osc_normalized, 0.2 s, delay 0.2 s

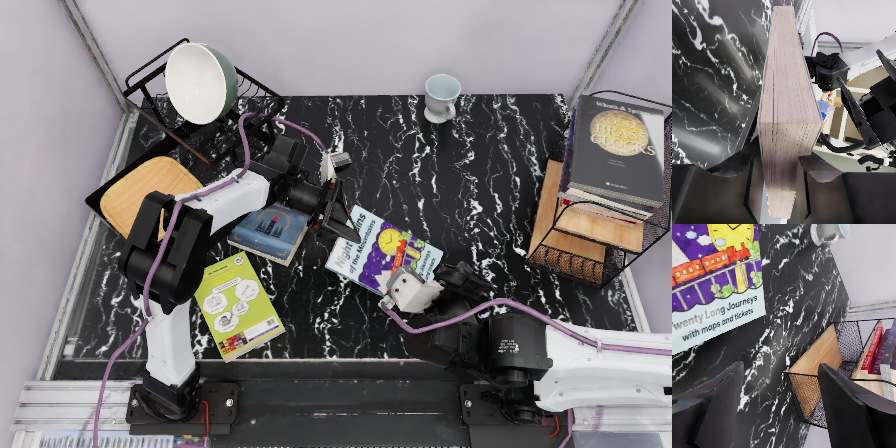R 167 -169 203, 90 14 -40, 42 -51 75, 60. L 279 -10 148, -23 -91 -33, -23 -28 93, 19. Camera -172 10 975, 50 1 -86, 1 -100 -1

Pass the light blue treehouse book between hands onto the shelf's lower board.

[0.004, -0.020, 0.044, -0.052, -0.117, 0.055, -0.38, 0.116, -0.113, 0.077, 0.026, 0.033, 0.043, 1.00]
